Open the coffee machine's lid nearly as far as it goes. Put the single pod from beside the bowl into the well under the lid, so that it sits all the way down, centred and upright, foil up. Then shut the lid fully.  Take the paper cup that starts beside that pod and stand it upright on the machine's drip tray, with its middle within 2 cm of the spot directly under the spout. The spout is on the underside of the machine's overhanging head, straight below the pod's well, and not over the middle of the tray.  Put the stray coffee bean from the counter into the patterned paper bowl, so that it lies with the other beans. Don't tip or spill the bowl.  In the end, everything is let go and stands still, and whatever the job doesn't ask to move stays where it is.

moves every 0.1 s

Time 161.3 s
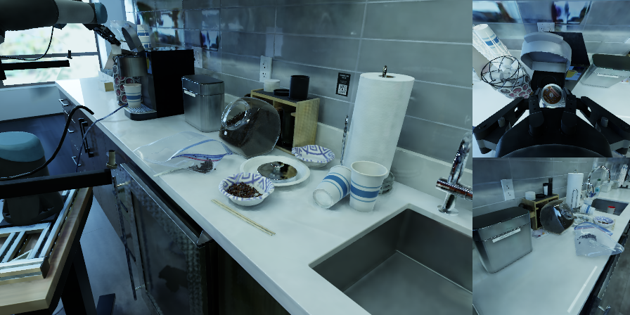C524 R361530643554571545564500424047

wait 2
R504501503
R508501508
R511501512
R514501515
R515502517
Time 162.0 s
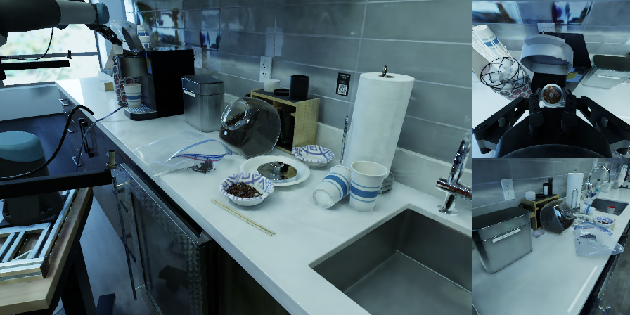C524 R363530645554571545565500424047

R516502517500501500490
R516502518
R516502518
R516502518
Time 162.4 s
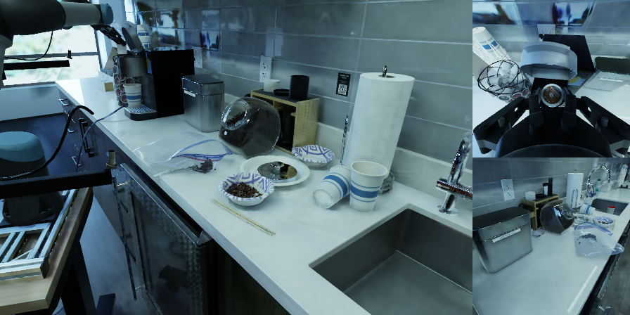C524 R366530650554571545564500423047

R517502518
R516504516
R515507515
R511510511
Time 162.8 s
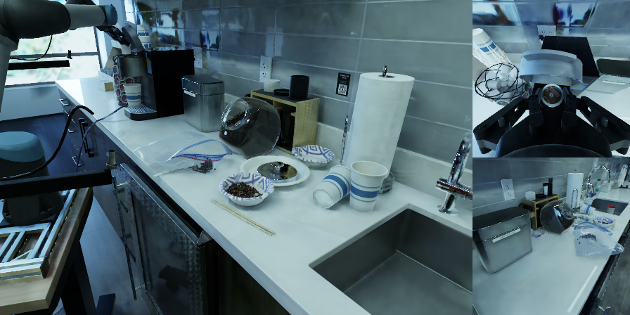C524 R370531654554571545564500423047

R509513508
R506516505
R506518503
R505521501
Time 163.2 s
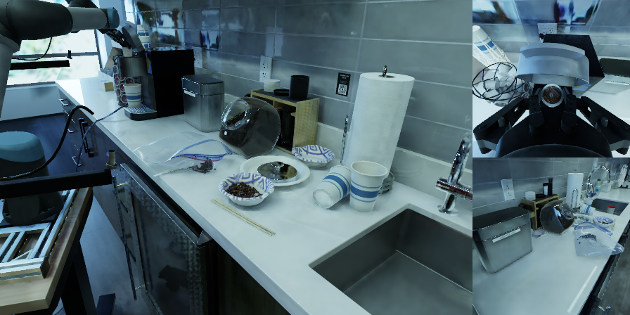C524 R370534655554571545564500423047

R505523500
R503521500
R503519500
R503514500500501500514
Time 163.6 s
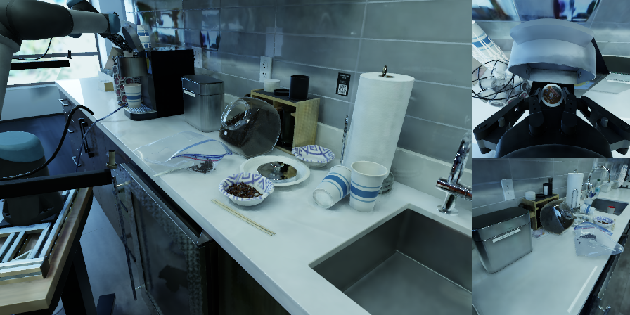C524 R371539655554571545564500423047

R503510500500501500514
R502506500500501500514
R502504499500500500514
R502503499500500500514
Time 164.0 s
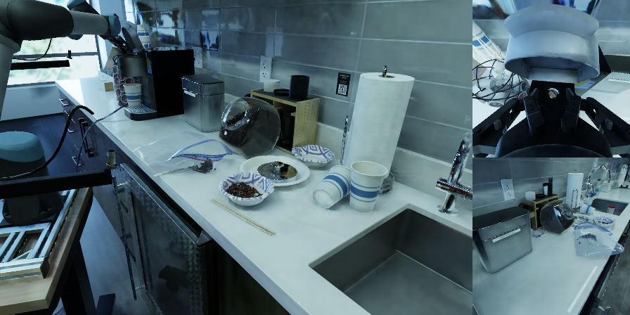C524 R371540655555571545564500423061

R502503499
R501501500
R501500500
hold
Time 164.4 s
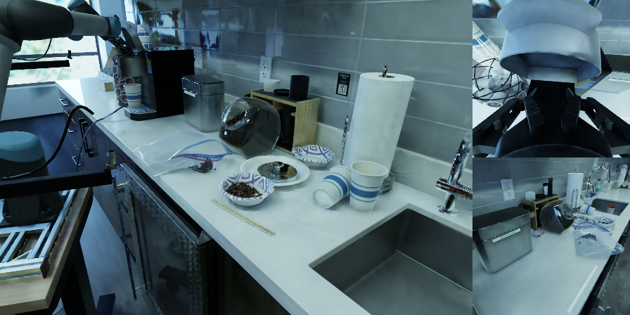C524 R372541655555571545564500423061

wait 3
R497495497
R494491495
R491487493
R488485491
R487483491
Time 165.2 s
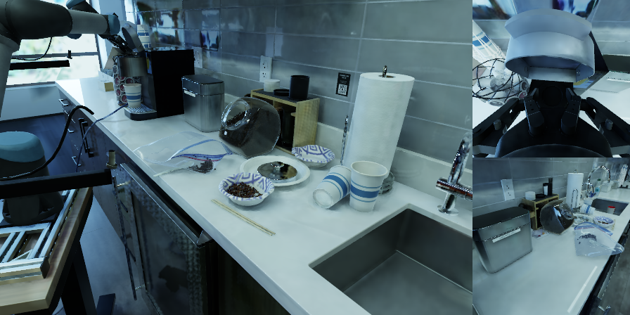C524 R370539654555571545564500423061

R487482491
R487482491
R487480491
R488479492
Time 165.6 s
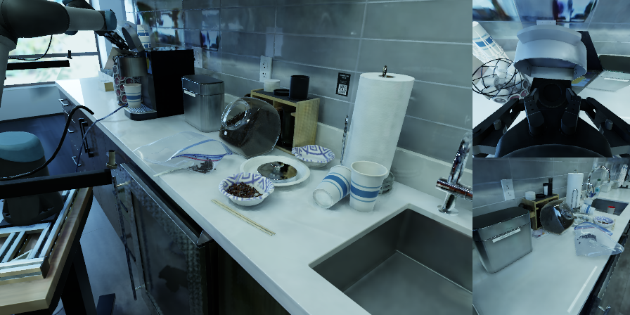C524 R368536652554571545564500423061

R489478493
R489477494
R490476494
R490475495
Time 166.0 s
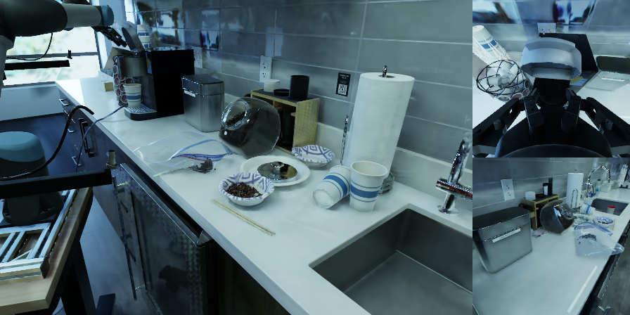C524 R366531650554571545564500423061

R491475495
R491475496
R491475496
R491475496
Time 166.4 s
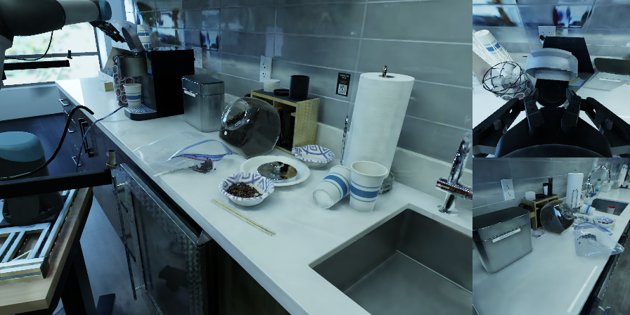C524 R364527650554571545564500423061

R491475496
R493480496
R494485497
R496489498
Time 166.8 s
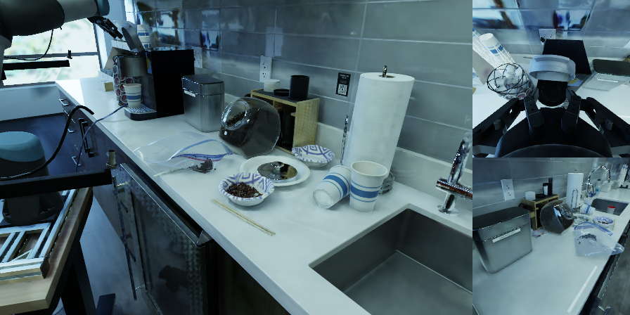C524 R363522649554571545564500423061

R497492499
R498494499
R498495499
R498497499
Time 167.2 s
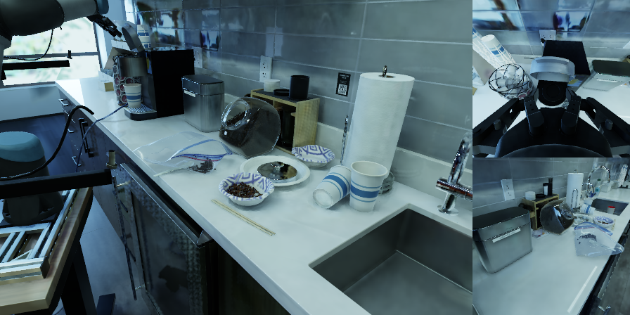C524 R362521649555571545564500423061

hold
hold
hold
hold
R501502501
R501502501
R501502501
R501502500
R501502500
R501502500
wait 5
